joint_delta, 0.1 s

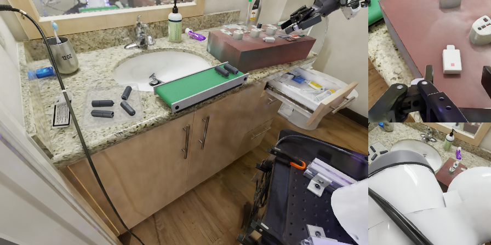R joints -83 25 5 -104 50 108 53, 551 296 145, -29 71 -64, 93 37 -1, 55. Camera -309 314 354, 65 30 -70, 45 -89 4

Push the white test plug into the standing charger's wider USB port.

R506507502501499510498486
